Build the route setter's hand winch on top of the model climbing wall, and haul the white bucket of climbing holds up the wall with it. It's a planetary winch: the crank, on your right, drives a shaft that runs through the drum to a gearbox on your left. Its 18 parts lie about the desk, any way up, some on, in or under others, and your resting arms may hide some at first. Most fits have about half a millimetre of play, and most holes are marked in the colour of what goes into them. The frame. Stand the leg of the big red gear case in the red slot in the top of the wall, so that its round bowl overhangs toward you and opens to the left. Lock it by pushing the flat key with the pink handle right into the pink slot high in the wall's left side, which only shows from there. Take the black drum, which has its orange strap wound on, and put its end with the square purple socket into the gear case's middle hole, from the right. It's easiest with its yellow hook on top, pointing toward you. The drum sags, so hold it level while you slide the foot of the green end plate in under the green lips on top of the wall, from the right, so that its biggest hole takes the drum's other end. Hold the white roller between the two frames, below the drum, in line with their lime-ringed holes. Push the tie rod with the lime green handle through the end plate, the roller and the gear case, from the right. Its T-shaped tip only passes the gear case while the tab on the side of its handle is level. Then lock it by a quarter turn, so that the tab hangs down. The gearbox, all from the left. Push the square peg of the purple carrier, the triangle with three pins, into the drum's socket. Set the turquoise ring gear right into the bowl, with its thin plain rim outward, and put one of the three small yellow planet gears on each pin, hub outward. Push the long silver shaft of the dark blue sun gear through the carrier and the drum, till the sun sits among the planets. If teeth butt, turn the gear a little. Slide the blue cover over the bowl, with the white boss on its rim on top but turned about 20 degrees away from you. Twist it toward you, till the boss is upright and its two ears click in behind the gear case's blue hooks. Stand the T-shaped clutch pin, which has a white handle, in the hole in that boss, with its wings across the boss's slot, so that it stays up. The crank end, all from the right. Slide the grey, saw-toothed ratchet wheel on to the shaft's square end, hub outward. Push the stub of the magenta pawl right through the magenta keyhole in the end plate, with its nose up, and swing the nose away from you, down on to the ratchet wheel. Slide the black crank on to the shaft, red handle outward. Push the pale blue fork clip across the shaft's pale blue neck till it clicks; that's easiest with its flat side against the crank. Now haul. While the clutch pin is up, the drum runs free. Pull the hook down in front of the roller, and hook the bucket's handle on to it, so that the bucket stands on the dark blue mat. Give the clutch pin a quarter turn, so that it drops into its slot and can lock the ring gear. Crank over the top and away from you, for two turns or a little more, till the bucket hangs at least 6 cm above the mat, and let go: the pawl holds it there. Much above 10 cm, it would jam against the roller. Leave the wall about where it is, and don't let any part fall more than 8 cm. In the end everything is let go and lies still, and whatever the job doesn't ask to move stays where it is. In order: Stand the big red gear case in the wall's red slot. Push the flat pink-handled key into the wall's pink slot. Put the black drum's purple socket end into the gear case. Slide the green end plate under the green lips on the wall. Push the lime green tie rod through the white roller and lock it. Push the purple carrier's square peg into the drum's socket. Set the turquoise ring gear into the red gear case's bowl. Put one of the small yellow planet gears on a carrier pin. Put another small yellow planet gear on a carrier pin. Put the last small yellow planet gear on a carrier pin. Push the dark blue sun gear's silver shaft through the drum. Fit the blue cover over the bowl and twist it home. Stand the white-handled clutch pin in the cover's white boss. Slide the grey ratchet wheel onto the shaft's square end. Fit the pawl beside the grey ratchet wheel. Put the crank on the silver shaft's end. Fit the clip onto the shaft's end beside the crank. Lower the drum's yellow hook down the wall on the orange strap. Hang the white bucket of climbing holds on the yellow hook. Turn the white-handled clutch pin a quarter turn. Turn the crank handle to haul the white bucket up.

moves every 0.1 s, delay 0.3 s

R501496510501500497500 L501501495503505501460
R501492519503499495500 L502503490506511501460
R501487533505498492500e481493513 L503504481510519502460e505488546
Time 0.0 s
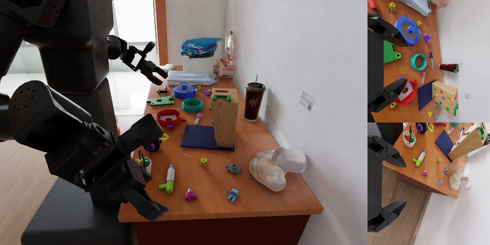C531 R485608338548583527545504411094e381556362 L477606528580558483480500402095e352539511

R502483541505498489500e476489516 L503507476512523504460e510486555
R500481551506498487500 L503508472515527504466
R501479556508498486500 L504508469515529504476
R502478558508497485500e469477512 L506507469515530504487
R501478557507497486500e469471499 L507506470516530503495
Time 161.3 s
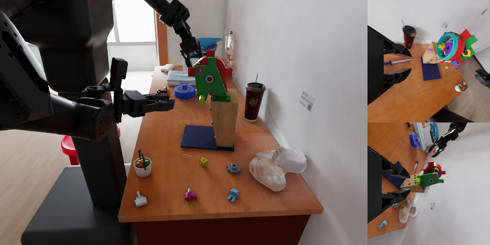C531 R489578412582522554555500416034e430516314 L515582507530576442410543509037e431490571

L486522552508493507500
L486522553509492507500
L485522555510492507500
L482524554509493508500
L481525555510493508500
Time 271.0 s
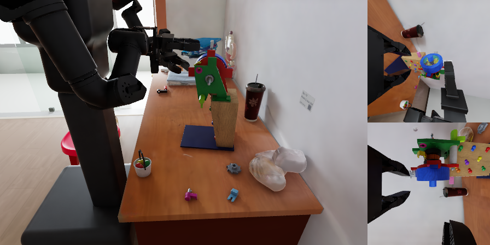C531 R515547474599510502499497600048e444563392 L500578494563521425423501436044e416508573

R518488515514487507500e524490485
R523479514517486506500
R526470506519489505500
R526464501520490504500e521489481
R526464493517494502500e523487478
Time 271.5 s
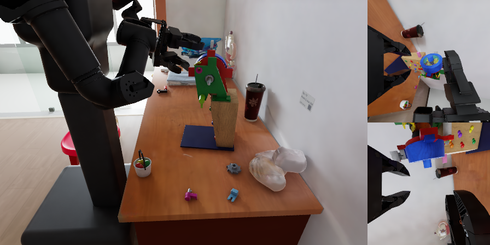C531 R521545488590524535472471592048e450561387 L500578494563521425423501436044e416508573

R526467487513497500500
R523475484509500501500
R524482478506503501500
R527487472503505502500e517486481
R530491467500507502500e520483478
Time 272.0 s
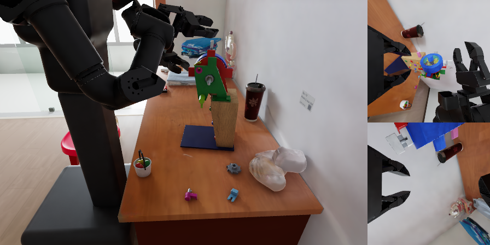C531 R532532486585517550465447578048e457557380 L500578494563521425423501436044e416508573

R534494460498510502500
R535499457498511504500
R535501453496511504500
R533503452495511504500e512484478
R530505450495511505500e510484477
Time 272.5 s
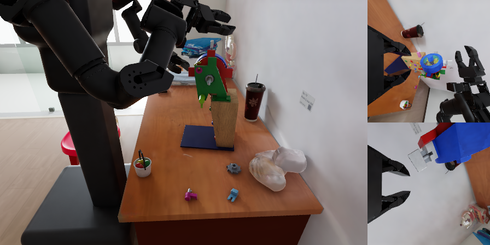C531 R546528469589521540478444580048e463552372 L500578494563521425423501436044e416508573

R529506450495510505500
R525507452495510505500
R522508453496510505500
R516509460497508505500
R514510463497508505500
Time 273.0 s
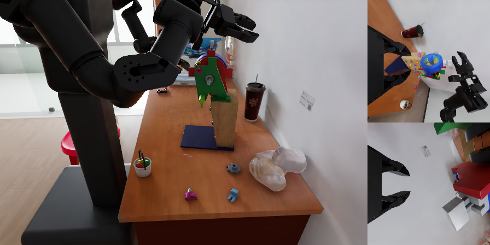C531 R562532445593532520499450587048e467546363 L500578494563521425423501436044e416508573

R511512467497508506500
R509515467497507507500
R507517468497507507500
R506519467497507507500
R503522471497506508500
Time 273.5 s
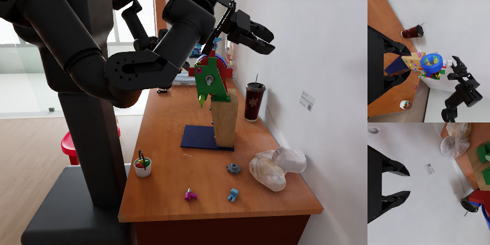C531 R569539425590543503518456588048e467543358 L500578494563521425423501436044e416508573

R501525472497506509500
R497532473497506510500
R494539471496507512500
R489545469496507514500
R487545468496507514500e495499491
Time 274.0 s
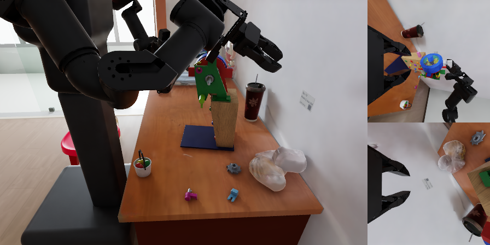C531 R571550410583556491534465587048e466542355 L500578494563521425423501436044e416508573

R485544469496507514500e496498491
R483541472496506514500
R482537476496505513500
R482535478496505512500
R478537480496504513500
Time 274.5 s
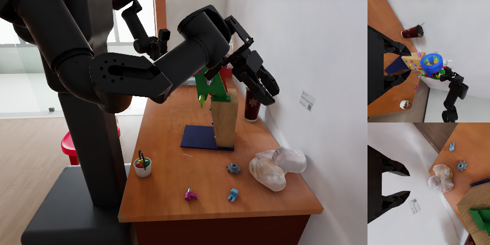C531 R564574393562574475553483583048e463543351 L500578494563521425423501436044e416508573

R475540481496503514500
R470543483496502515500
R467545486496502516500e497500496
R467542492497501515500e498499497
R471535495497499513500
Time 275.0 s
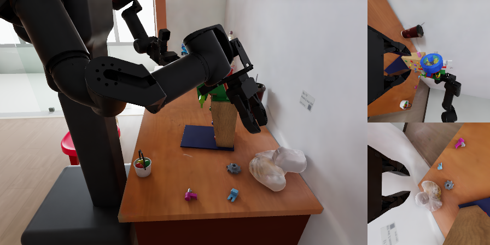C531 R553592384544584467560501580048e461544350 L500578494563521425423501436044e416508573

R477533507501498511500
R480535516504498510500
R491531530510497506500
R501527538515497502500
R506517532514499499500e504500506
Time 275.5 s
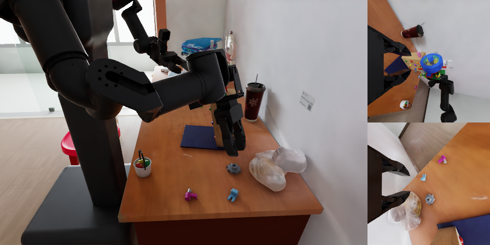C531 R539611382523591465558517580048e460545350 L500578494563521425423501436044e416508573

R507508523510500498500e504498502
R507501510504499498500
R503499504
R501499501
hold
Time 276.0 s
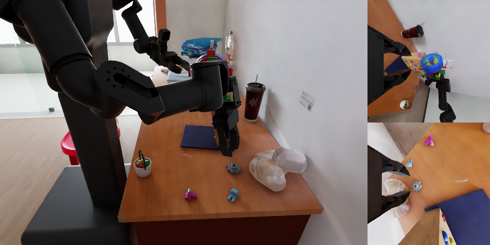C531 R539621397522596484555501584048e461547354 L500578494563521425423501436044e416508573

R501499502
R501499502
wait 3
R502507500
R503514500
R504520499
R504522499500499501500
R503519498
R503515497
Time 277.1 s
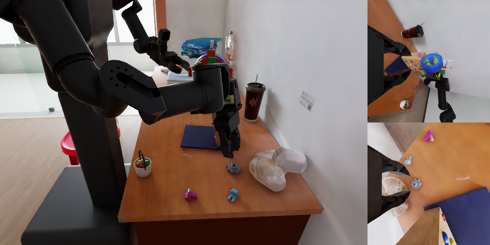C531 R541625398523596485554500584048e461547356 L500578494563521425423501436044e416508573

R503514498
R502514497
R501512497
R501511498
R501506499
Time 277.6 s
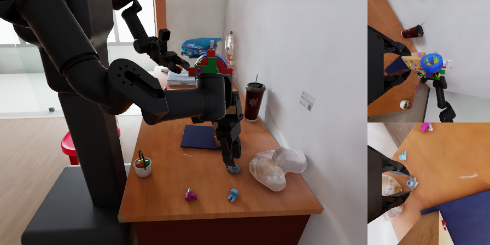C531 R543634398522596486553500585048e463548360 L500578494563521425423501436044e416508573

R500502498
hold
hold
R501500499500500499494
R501500499500500499494
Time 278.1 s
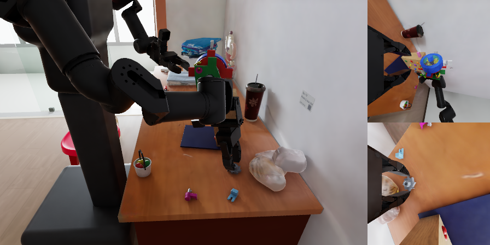C531 R543637397522596486554500584048e464548361 L500578494563521425423501436044e416508573

R500500499500501500487
R499501500500501500487
R499501500500500500487
R499501500500500500487
R500500500500500500487
R500500500500500500487
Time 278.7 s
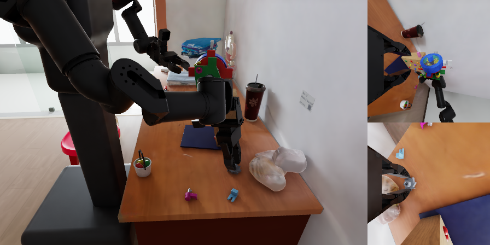C531 R543637397523596486554500584034e464548361 L500578494563521425423501436044e416508573

R500500500500500500487
R500500500500500500488
R500500500500500500494
R500500500500500500494
R500500500500500500494
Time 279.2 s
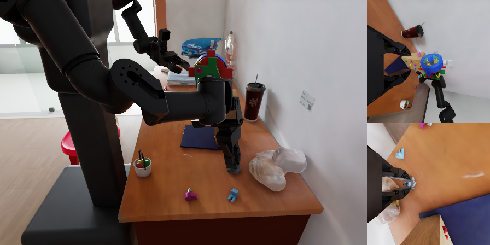C531 R543637397523596486554500584022e464548361 L500578494563521425423501436044e416508573

R500500500500500500504
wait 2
R500491500
R500482500
R498467503506501500500
R495457505512501500500
R491451507522502498500
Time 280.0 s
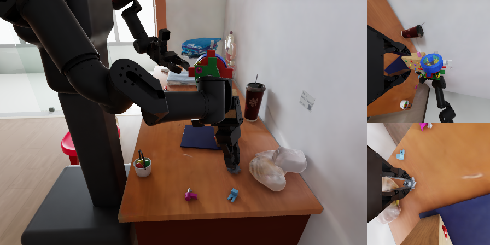C531 R543635397522596485554500584022e463548359 L500578494563521425423501436044e416508573

R485450512530503498500
R482453510532504498500
R483456511532504498500
R482458510532504499500
R481458510532504499500
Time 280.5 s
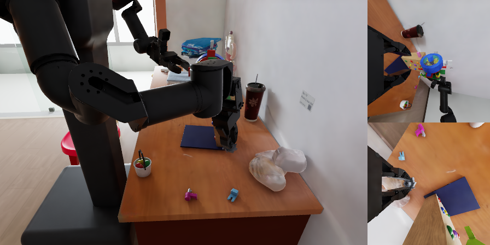C531 R537613402523595521557470576022e453545344 L500578494563521425423501436044e416508573

R481459509532504499500e472486474
R481460509532504499500e475484476
R481461508531504499500
R479462511532503499500
R483466511529503499500e487494492
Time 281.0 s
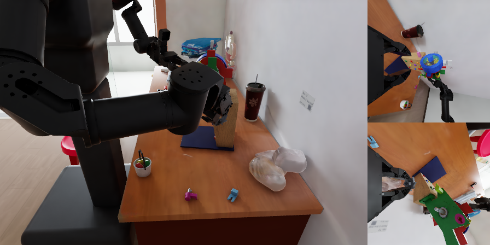C531 R528590409528565570561431540022e438541330 L500578494563521425423501436044e416508573

R486470511526504500500e493492492
R490482513515501501500
R494492516508500501500
R499494511504500500500
R500497504e504494496
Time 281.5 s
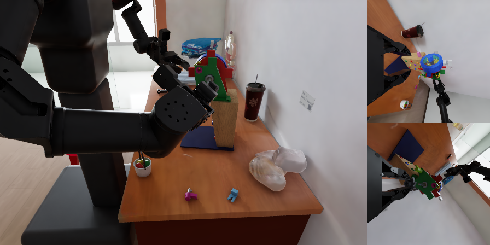C531 R520571415534522591560420497022e430538325 L500578494563521425423501436044e416508573

Re504492495
hold
R501498501
R501497501
R501498500
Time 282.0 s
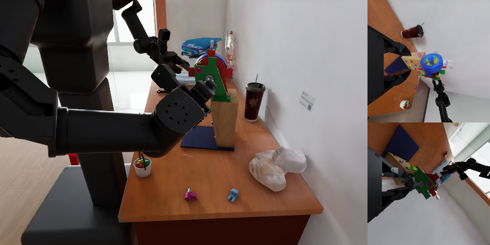C531 R519570418534518592561421493022e430538325 L500578494563521425423501436044e416508573

hold
hold
hold
hold
R500500501501500507500
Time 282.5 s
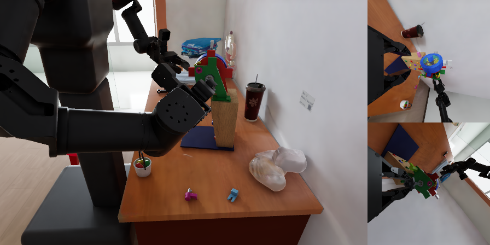C531 R519569419534517593561421493022e431538325 L500578494563521425423501436044e416508573

R501501501503500515500
R500501503503500521500
R499501504503500525500e513480489
R498499505503499525500e515477489
R497502504502498525500
R497501505503499524500
R498500504503499523500
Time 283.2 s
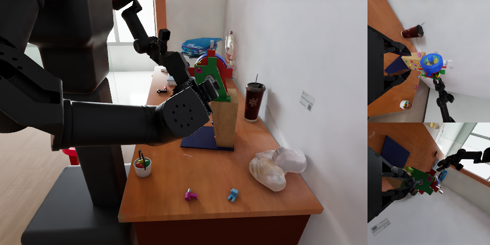C531 R520569419527524593586451487022e434534323 L500578494563521425423501436045e416508573

R498499504503499518500
R499499503502500512500e507493498
R498500503501499506500e506494498
hold
hold
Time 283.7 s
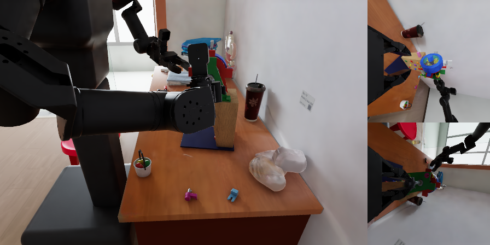C531 R520569420518526595598485486022e437530321 L500578494563521425423501436044e416508573

hold
hold
R500500504
R501500507
R501500509
R501499509499501500500
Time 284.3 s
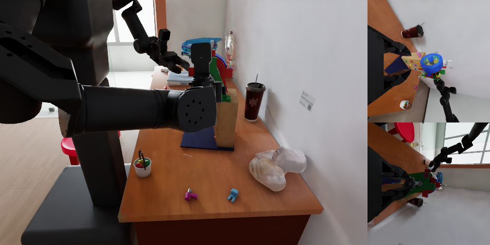C531 R519569421516527595598488487022e439529321 L500578494563521425423501436044e416508573

R500499506
R499499503
hold
hold
hold
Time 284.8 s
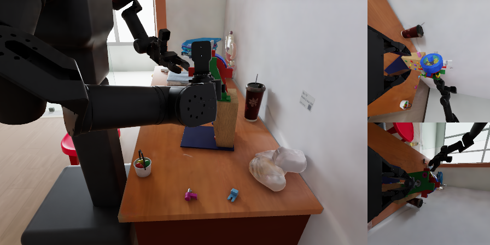C531 R520569424517527595598488486022e440530322 L500578494563521425423501436044e416508573

R500500503
R501500506
R501499508
R501499508500499501500
R500499505
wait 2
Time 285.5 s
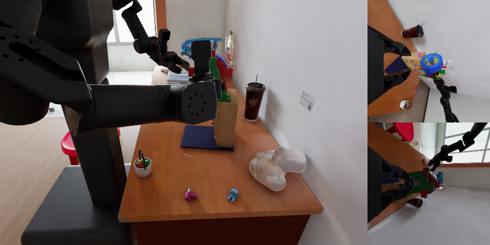C531 R520569426516528595598488486022e440530323 L500578494563521425423501436045e416508573

hold
R501500506
R502500511
R502500515
R502499516
R502499514
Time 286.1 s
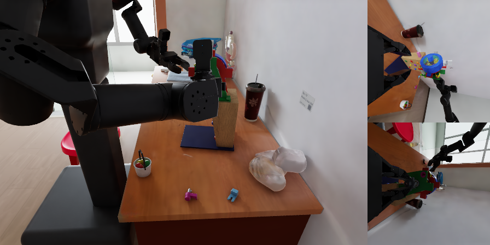C531 R520569428516528595599489487022e441531324 L500578494563521425423501436045e416508573

R502499511
R501500506
R500500502
hold
hold
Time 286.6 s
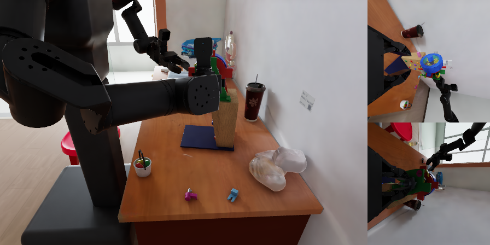C531 R521569435515528595599489487022e444534326 L500578494563521425423501436045e416508573

R500500501499500500516
R500500501499500500516
R500499500500500500513
R500500499500500500505
hold
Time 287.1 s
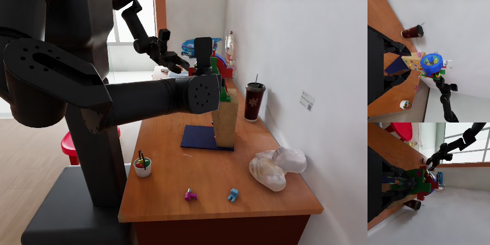C531 R521569435515528595599489487028e444534327 L500578494563521425423501436045e416508573

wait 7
R499498492
R498496484
R496498472498496498500
R493502465495493497500
R496517457489487494500
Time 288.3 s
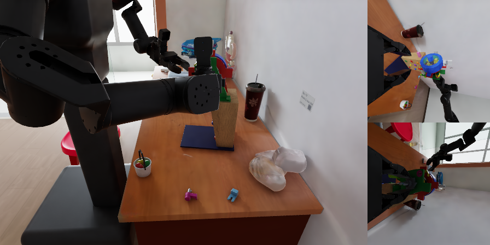C531 R521569433515529595599489487036e444533326 L500578494563521425423501436045e416508573

R495528455485480490500
R499533456483479489500
R499535460483478489500
R500534462483477489500
R500535462483478490500
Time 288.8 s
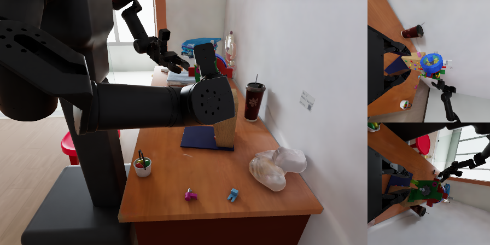C531 R516577413495545589597479516036e445529324 L500578494563521425423501436045e416508573

R500534462483478489500
R499535463482477489500
R500534463482477489500
R500534463483477490500
R499534462483478490500
